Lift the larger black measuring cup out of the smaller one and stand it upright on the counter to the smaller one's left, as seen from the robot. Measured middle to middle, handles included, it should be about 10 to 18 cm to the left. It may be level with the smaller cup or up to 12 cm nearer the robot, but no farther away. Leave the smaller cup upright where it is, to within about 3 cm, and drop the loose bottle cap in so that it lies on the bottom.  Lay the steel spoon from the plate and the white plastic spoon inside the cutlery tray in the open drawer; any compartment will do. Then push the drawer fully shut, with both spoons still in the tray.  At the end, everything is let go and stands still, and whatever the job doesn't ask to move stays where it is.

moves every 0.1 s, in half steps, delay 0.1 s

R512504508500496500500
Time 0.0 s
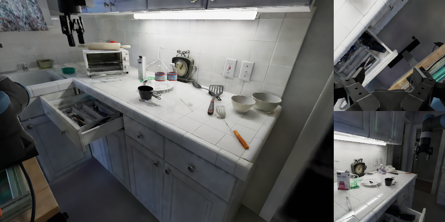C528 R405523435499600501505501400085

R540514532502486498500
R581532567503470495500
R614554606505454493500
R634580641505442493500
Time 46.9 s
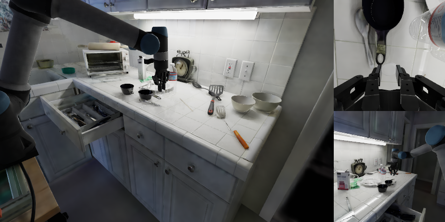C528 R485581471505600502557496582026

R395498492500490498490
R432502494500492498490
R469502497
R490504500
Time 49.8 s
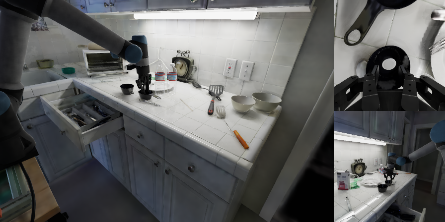C528 R466593486506600504544494590036

R498466498
R500464498
R500462500
R502460500
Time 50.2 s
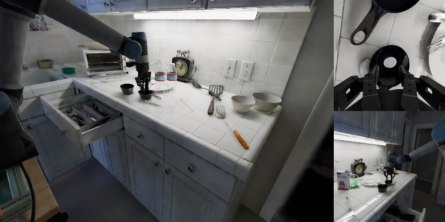C528 R466588486505600503544495590036

R502462500
R502474502
R502486502
R502492502
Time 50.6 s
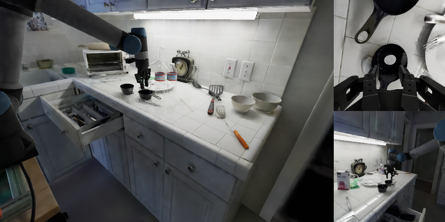C528 R466584485505600503544495590036

R502492502
R502492502
R500494502
hold
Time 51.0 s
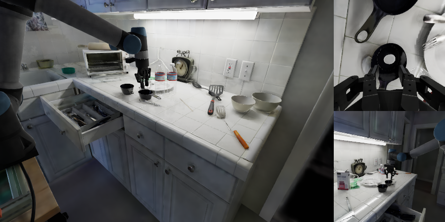C528 R466583486506600503544494590036

hold
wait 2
R524516453496500503500
R563546363493500509500
R573558323492500514500
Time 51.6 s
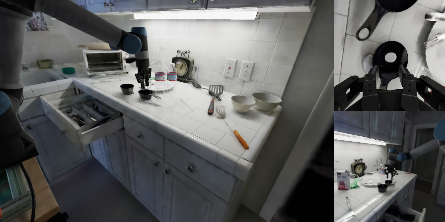C528 R470585477504600502544496590036

R542542381496500511500
R510518462
R498510498
R498510498
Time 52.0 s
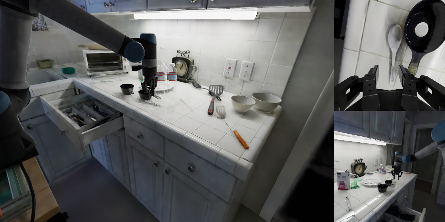C528 R476589462500600500544500590036

R498508498
R498506498
R498504498
hold
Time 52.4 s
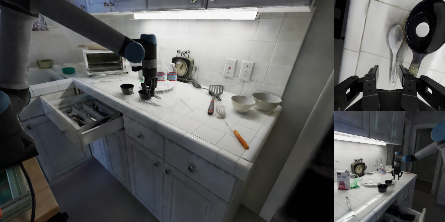C528 R476590462500600500544500590036

hold
hold
R499512506500502500484
R500522510500504500484
R498530514500506500486
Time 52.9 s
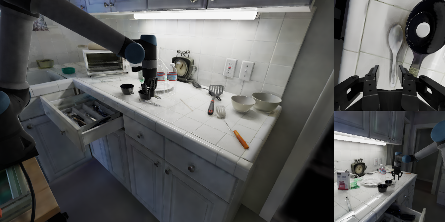C528 R476592463500600500545500589021

R498530514500506500500
R498520513
R500520510
R501522508
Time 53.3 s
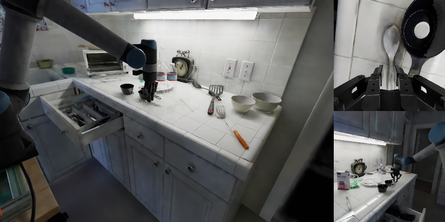C528 R476596465500600500547500588021

R501522508
R499516506
R499510504
R498508502
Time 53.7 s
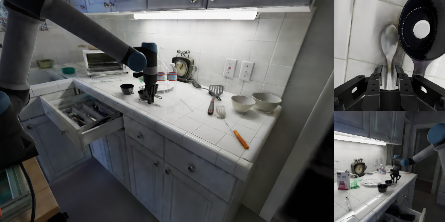C528 R476600465500600500547500588021

hold
hold
hold
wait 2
R498500500500500500479
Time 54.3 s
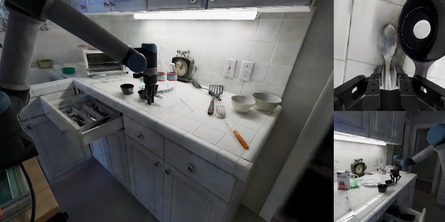C528 R476600466500600500547500588021

R498500500500500500479
R500500500500500500481
R500500500500500500485
R500500500500500500485
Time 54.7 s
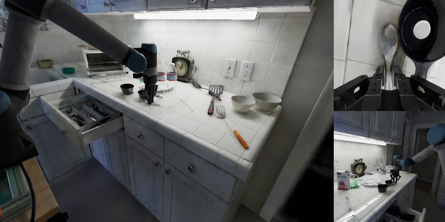C528 R476600466500600500547500588015

R500500500500500500485
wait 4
R498490498
R497480494
R498472486
R501472480
R503474473
R503474473
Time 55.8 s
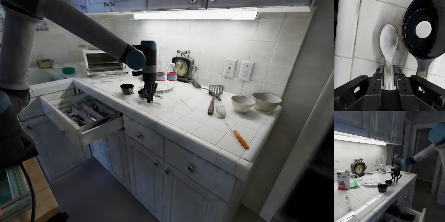C528 R475596463499600500547500588015

R503476473
R501482484
R503490491
R502494498
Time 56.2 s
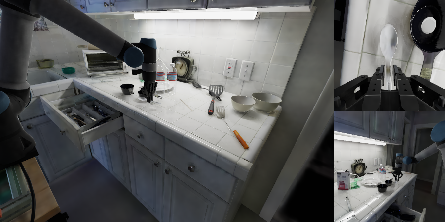C528 R476594460499600500547500588015

R502494498
R502494498
R502492500
R502494500
R502496500
hold
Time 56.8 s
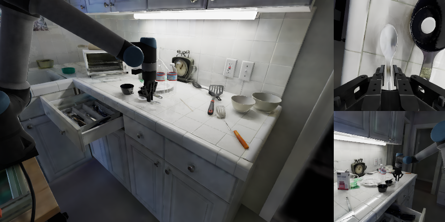C528 R475593459500600500547500588015

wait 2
R490498502
R459500507502502498490
R413502515501504496490
R367504519503504493490
R330508515505504493490
R304516506507504493490
